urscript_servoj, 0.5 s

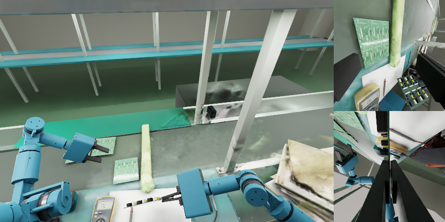R joints 121 -83 39 103 62 -59 -58, 344 8 166, 1 89 -46, -90 -19 -39, 2. L joints -125 -91 73 -79 -45 109 -13, 566 323 139, 14 -77 -62, 11 -61 79, 72. Torso joints 255. Base. Camera 56 -1 773, 81 1 -58, 0 -100 -1
servoj([2.1103, -1.4400, 0.6746, 1.7945, 1.0880, -1.0331, -1.0123]) # right
rq_move(248) # right
servoj([-2.1751, -1.5826, 1.2729, -1.3740, -0.7780, 1.8991, -0.2332]) # left
rq_move(0) # left
set_torso([0.255])
set_base([0.000, 0.000, 0.0000])

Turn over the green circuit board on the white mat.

servoj([2.1770, -1.3827, 0.5240, 1.6711, 1.2315, -0.8667, -1.9464]) # right
rq_move(255) # right
set_base([0.000, 0.000, 0.0006])
